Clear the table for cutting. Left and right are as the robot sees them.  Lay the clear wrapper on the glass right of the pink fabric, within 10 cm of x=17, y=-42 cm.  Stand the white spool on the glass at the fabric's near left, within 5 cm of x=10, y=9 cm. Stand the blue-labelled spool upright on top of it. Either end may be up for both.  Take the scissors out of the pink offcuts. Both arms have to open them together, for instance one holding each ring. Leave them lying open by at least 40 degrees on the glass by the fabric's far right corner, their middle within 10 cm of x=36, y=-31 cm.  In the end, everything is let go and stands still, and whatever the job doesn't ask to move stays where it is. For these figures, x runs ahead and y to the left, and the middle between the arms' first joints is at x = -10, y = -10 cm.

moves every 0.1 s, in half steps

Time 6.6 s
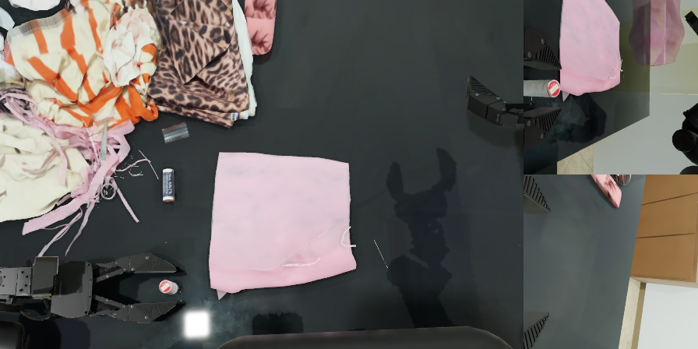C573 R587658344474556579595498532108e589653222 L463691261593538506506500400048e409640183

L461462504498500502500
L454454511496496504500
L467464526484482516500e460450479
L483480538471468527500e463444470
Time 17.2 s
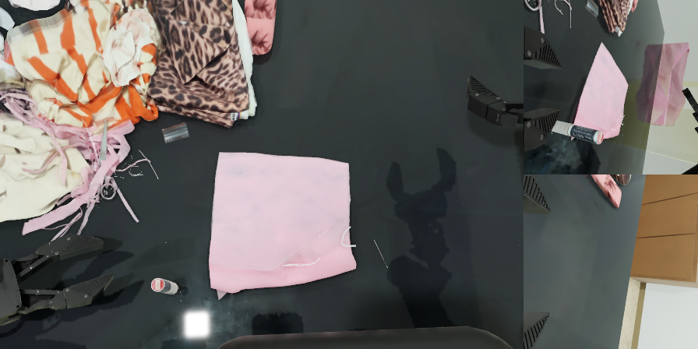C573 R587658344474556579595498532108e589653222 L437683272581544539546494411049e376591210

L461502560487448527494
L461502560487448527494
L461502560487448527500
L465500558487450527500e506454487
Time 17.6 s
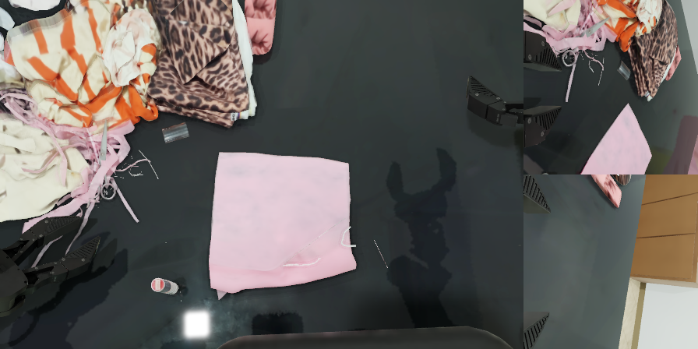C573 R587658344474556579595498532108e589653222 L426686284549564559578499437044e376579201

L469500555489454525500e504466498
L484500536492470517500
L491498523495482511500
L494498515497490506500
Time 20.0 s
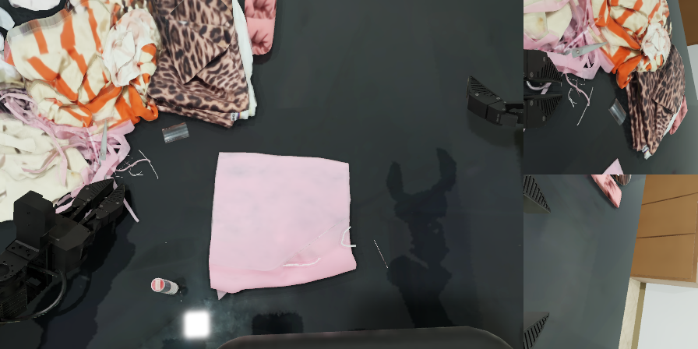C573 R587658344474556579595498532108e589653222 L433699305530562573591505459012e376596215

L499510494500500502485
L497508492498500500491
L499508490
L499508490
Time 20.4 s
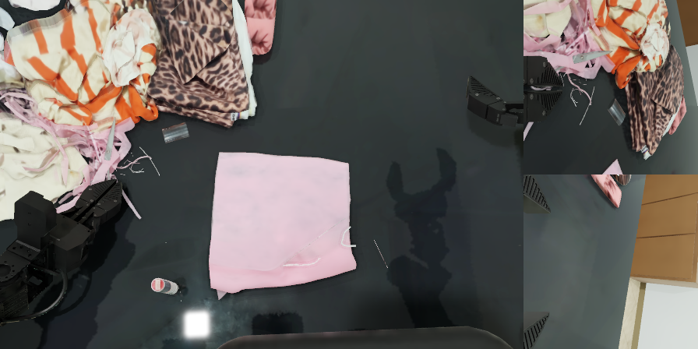C573 R587658344474556579595498532108e589653222 L433699305529561573591506459004e376597215

L499510490
L499508492
L497508492
L497508494
L499508494
L499508494
L499506494
L499506494
L499508494
L499508494
L497506494
L499506494
L499508494
L499508494
L498498498
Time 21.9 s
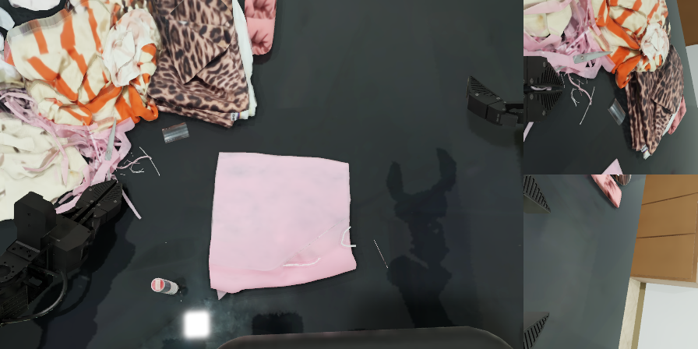C573 R587658344474556579595498532108e589653222 L433699305530561573591505459004e376596215

L500490500
L502490486
L505492474
L510492451
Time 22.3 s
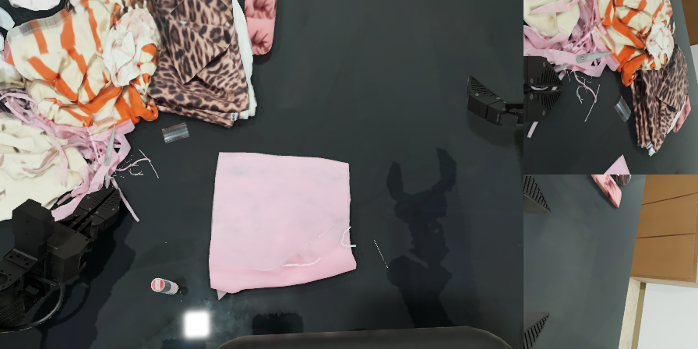C573 R587658344474556579595498532108e589653222 L432698300529563572591506459004e376594213

L512490435
L511492425
L511492427
L510492429
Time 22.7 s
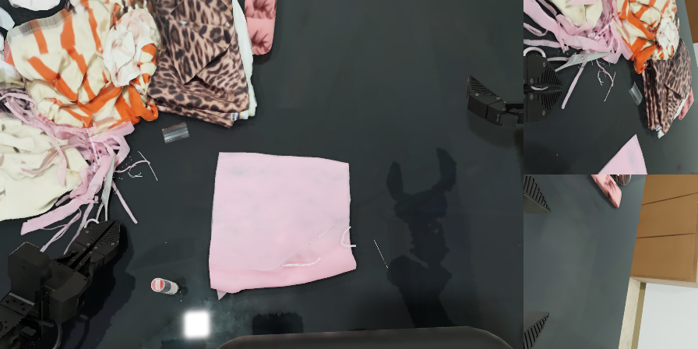C573 R587658344474556579595498532108e589653222 L434698285529563572591506458004e376590209

L512488431
L516462453
L521436476
L520436498
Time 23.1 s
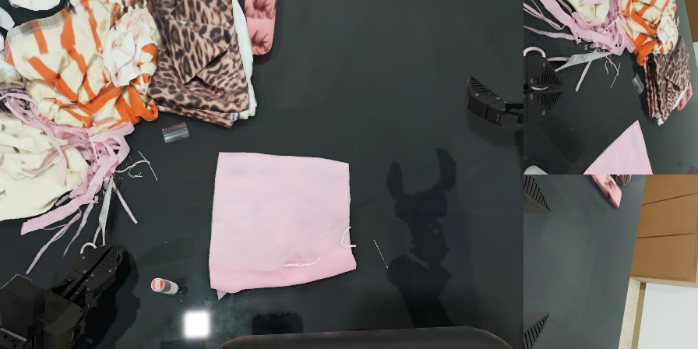C573 R587658344474556579595498532108e589653222 L436692275529564572591505459004e376584205

L518448504
L511470507
L507484509
L505490509
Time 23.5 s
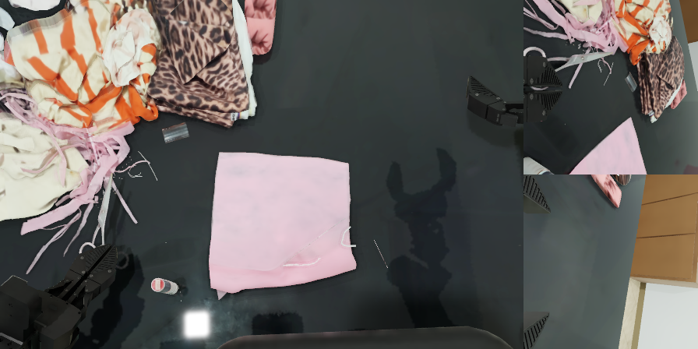C573 R587658344474556579595498532108e589653222 L437688275529563572591505459004e376580203

L505490509
L505490509
L503492506
L503494506
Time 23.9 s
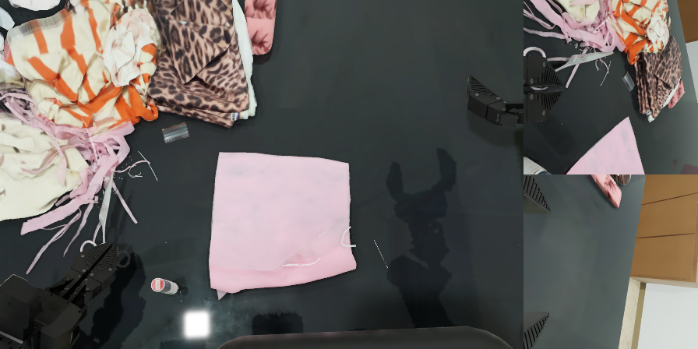C573 R587658344474556579595498532108e589653222 L437687275529563572591505459004e376580203

L502496504
hold
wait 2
L509498513500510502497
L517496524500520502497
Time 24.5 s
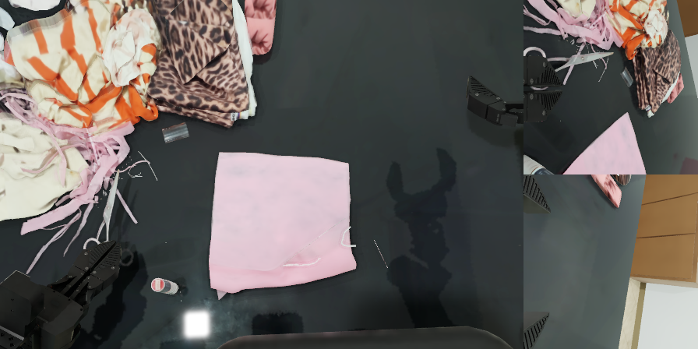C573 R587658344474556579595498532108e589653222 L439687277533563570589505454004e376580204

L530492550500538502497
L541492565498552504497
L543486584499558506497
L546482588499562506497
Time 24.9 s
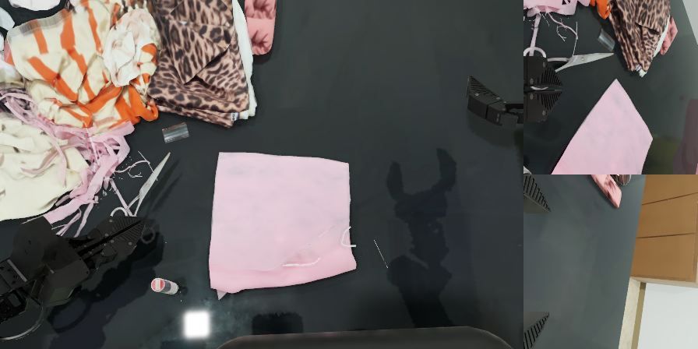C573 R587658344474556579595498532108e589653221 L449686287556566550564503423004e376584209

Re515496496 L545482594499562506497
Re517494496 L545482596501562506497
R504500498 L550484588502562504497
L553488583500560504498
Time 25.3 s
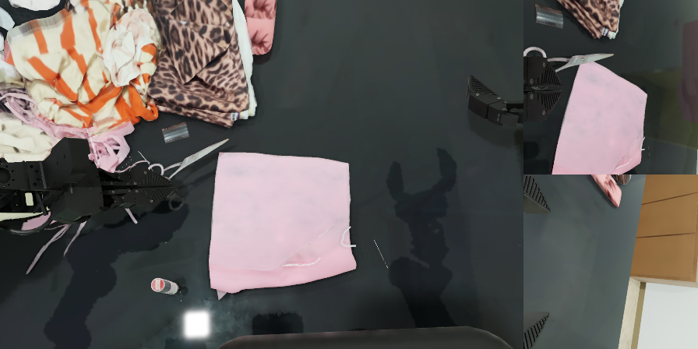C573 R588658344475556579595498532108e591653221 L461683302571568517521503402004e378600226

R486508500500490500494 L572492577500538504498
R476516499498480502494 L592494575502516502498
R458536499494462501479 L615498552500506500498e550562570
R444546499494448501481 L626500541e557562563
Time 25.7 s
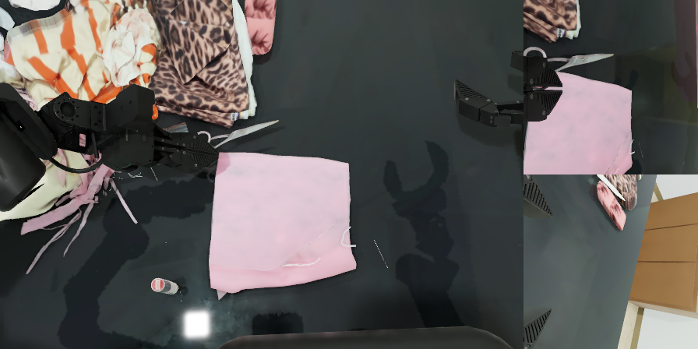C573 R580661344458556571586499551097e597650221 L481683315571570508508503400004e388613244

R438556499492440501469e578462519 L633502532
R436558498492438501477e574458539 L633504530
R437556501492436499469 L623508533
R433556502492436501478 L615514532
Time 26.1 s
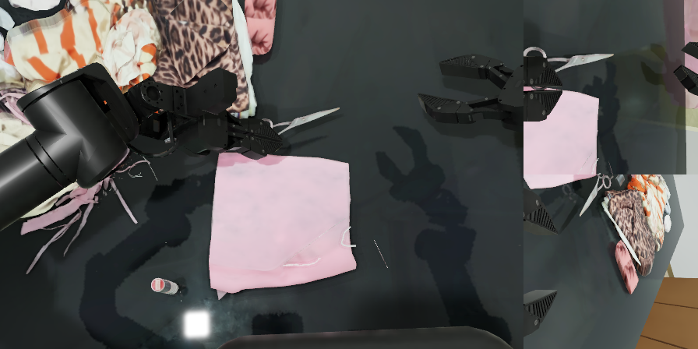C573 R565673343431559541553504585063e608643230 L507683321572569508508503400003e403622257

R433554504494438501468 L617526532
R433550506494438503477 L623534533e609550547
R435546508494440503470 L611542529e609546535
R440540513494446501479 L600544524
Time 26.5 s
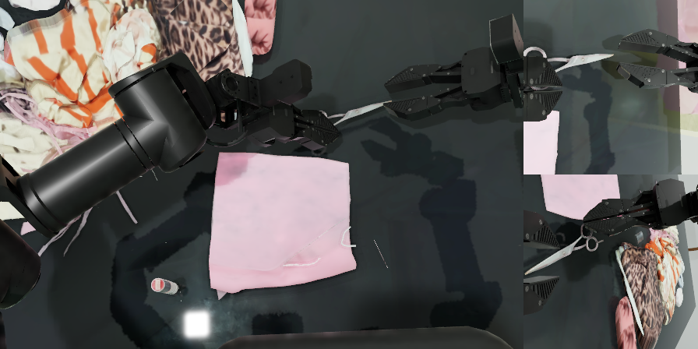C573 R552684341420560502510509599030e607638250 L531689327572569508508504400003e422630266

R454526515496462502481 L564538520
R466514516498476504489 L543528509
R486502513500490504494 L515516508
R493496511e503490510 L504508502
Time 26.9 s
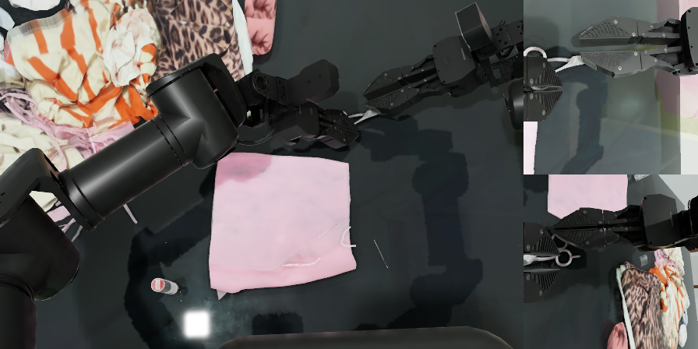C573 R546687342420559487493511599016e599634263 L539693329572569508508503400003e432632268

R501494508e512494499 L498504502
R505496507
R503496506
R501496508
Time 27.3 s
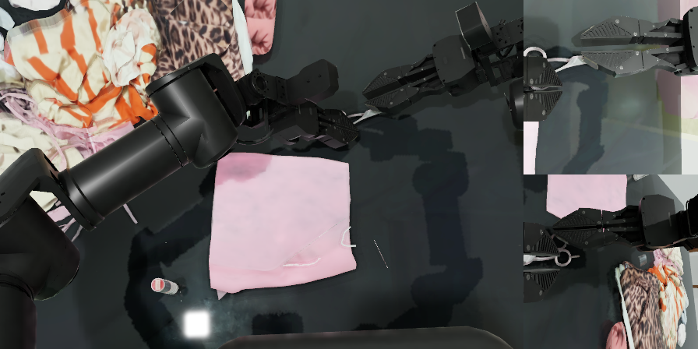C573 R546687343420559488493511599016e600633264 L539693329572569508508503400003e432632268

R503496506
R502498502
hold
hold
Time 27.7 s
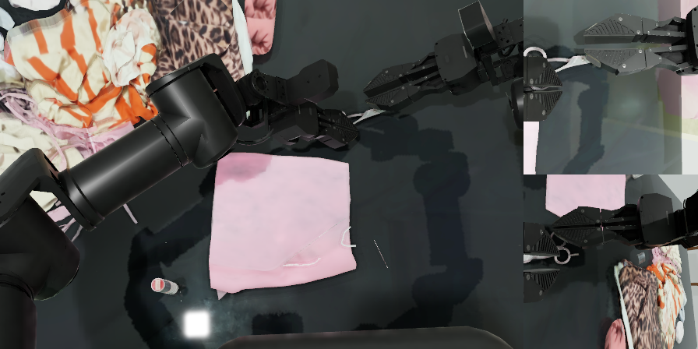C573 R546687343420558489494510599016e600633263 L539694329572569508508503400003e432632268

hold
hold
R482506498500504500500
R462510498500508500500
R443514491500510500500
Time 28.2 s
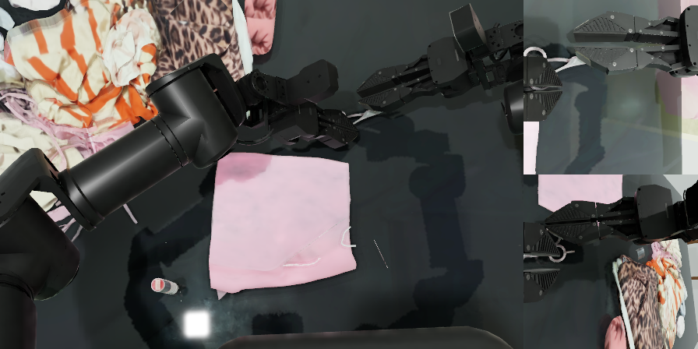C573 R542688343419559493498511599016e600635261 L539694329572569508508503400003e432632268

R429518490500510500500
R445522489
R467524492500502500500
R486526498
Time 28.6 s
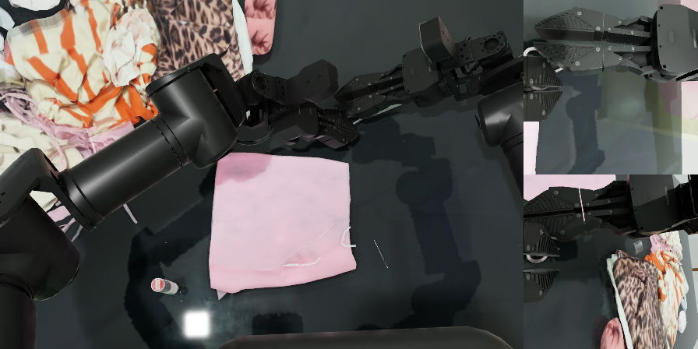C573 R533692342419559496503510599016e598638258 L539694329572569508508503400003e432632268

R492528497
R496518498500500502485
R498506500500500502485
R496498502500500500490
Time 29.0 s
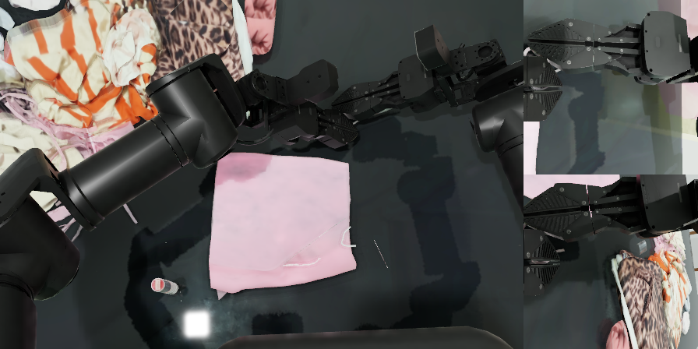C573 R533695342419559496503511599004e597639258 L539694329572569508508503400003e432632268

hold
R498498502
hold
hold
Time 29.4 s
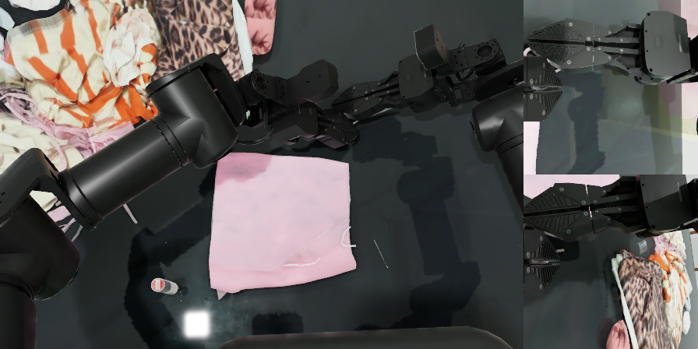C573 R533695342419559496503511599004e597639258 L539694330572569508508503400003e431632268

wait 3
R498500504500506500498 L502502496500494500498
R499502508500510500498 L505504495500490500498
R501506508500518502498 L512506487500482500498
R500510514500526502498 L514508484498474500498
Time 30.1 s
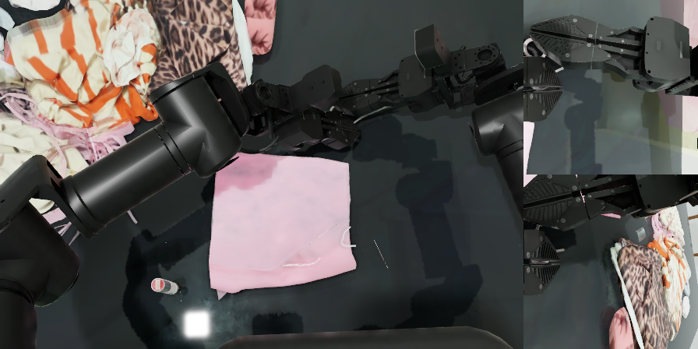C573 R533696345419559505513510599004e597641255 L540694329570570517519504402003e431634266

R502512514500532500498 L519510478498468498498
R504512517500534500498 L521510478498466498498
R507512513500532500498 L523510478498470498498
R507512513500530502498 L522510480498472498498
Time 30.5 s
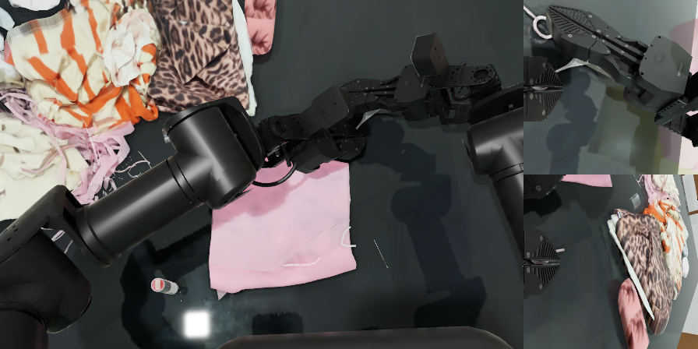C573 R534698349423559524536510593004e597645248 L543697327564569533542505409003e433641259

R505508507500522502498 L518506484498478498498
R504506502498514500498 L514504486496486498498
R502502502500506500514 L509498491498494498514
R500500500500502500512 L507498495498498498512
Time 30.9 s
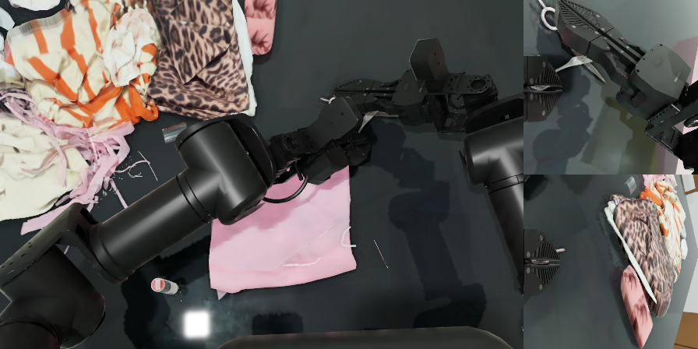C573 R534699351425559531544510589008e595647244 L545697326561569538550504413008e436645255

R502502498500500500510 L505500495498500500509
R502504498
R502504498
R502504496
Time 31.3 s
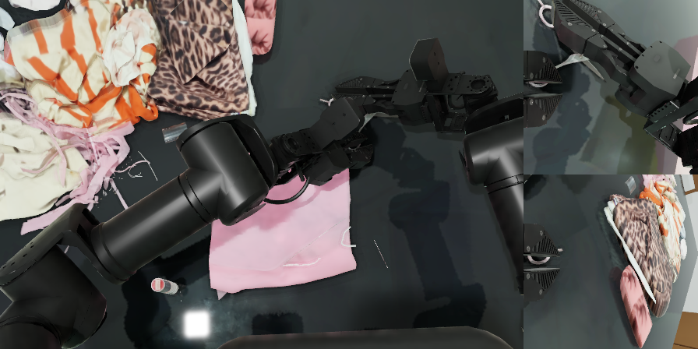C573 R534699351425559531544510589014e595647244 L545697325561570538550503413013e436645255

R502502498
hold
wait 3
R502480500 L500482500
R502462500 L500466500
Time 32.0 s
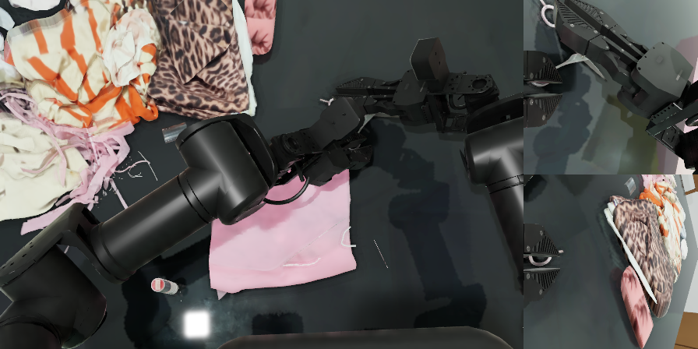C573 R534698350425559530544511589014e596647244 L545697325561570537550503413013e436645255

R513436493502500500512 L492446503502496498500
R526426487500500500512 L477440505502492498500
R558432473500500500540 L437460503500472498511
R579440463502500500536 L403484501498454500511
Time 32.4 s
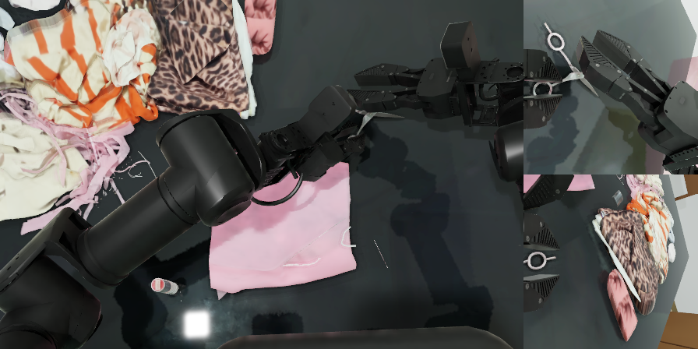C573 R542683346424558530544511589039e602645241 L536687326555570546562503422018e434648250

R570464466500502498539 L380502492492444499518
R547476477500502498523 L372500495494438497513
R520490488500500500513 L366500496494436497519
R508498497500500500505 L366504490492438497513
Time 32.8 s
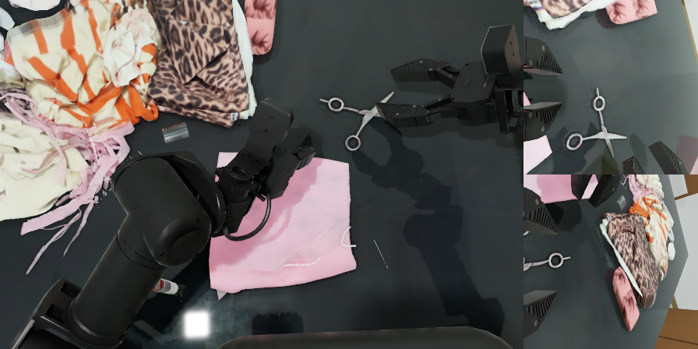C573 R550679343425559531545510589070e608643236 L510687326530572563589501455038e437657229

L364502494494438497519
L364504494494436499513
L364504494494436499519e538508436
L364504494494436499513e532504453
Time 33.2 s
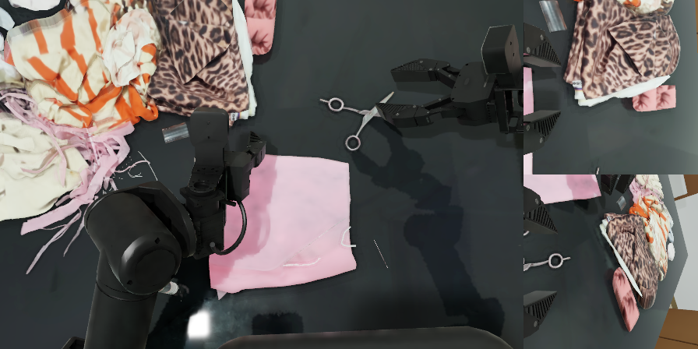C573 R550679343425559531545510589070e608643236 L482688326500574567600500499058e446660214

L371504497494442499517
L394502496496450498511
L422500499498464498510
L448500498498476500505e490500499
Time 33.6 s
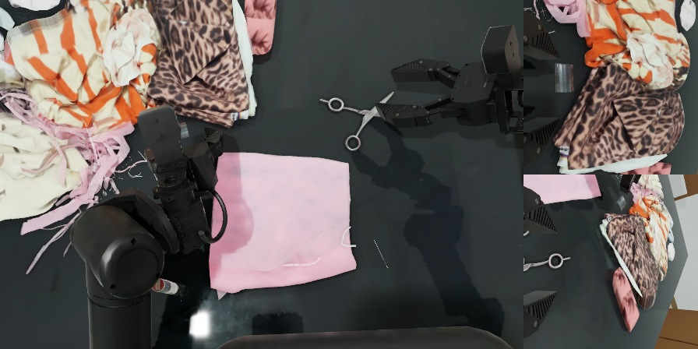C573 R550679343425559531545510589070e608643236 L463688325481576562595500530072e452660209

L476498499500488500500e479500504
L492502503
hold
hold
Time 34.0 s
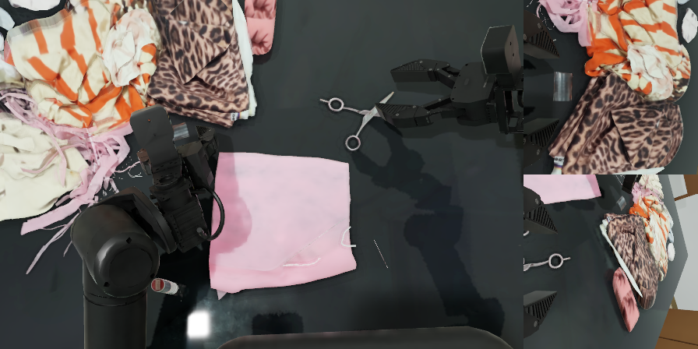C573 R550679342425559531545510589070e608643236 L461688325479576561594500533074e449660210

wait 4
L492508513
L487518527498502500500
L479532542498504502491e451496537
L474540551500504500491e437494543
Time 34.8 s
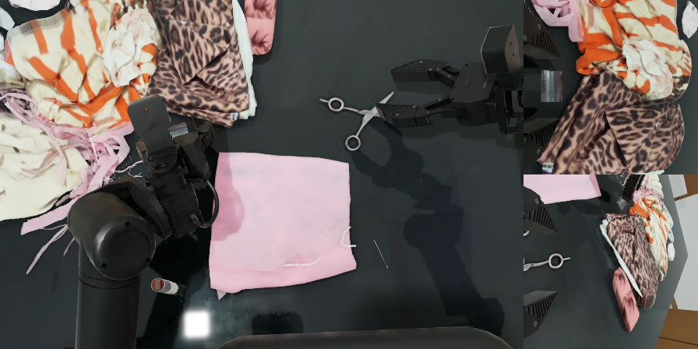C573 R550679342425559531545510589070e608643236 L458692331480576561595500532070e444660214

L482542534500502502493
L496540514
L504530502e469494504
L500522498e463494504
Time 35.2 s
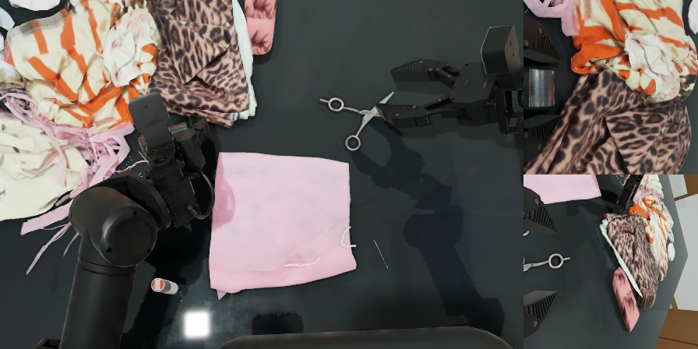C573 R550679342425559531545510589070e608643236 L456699335480576561595500531065e438659216

L498510498498500500472
L502504498498500500473
L500500500500500500479
L500502500500500500492
